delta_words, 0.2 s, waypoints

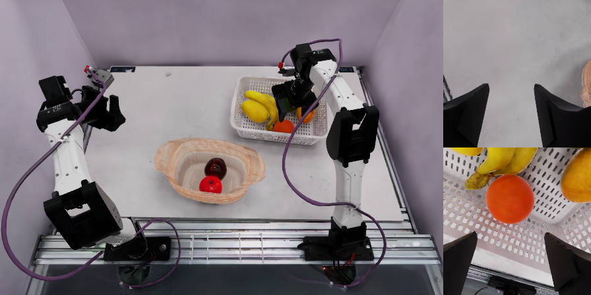R 227 808 625, -17 98 14, 94 12 31, 83. L -338 693 545, 34 59 73, 91 0 -42, 59. Camera 933, -2 85 52, 100 2 0

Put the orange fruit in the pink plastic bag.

R left 3 down 10 away 2 tipaway 0 open 1 L up 1 away 1 tipaway 0 open 1
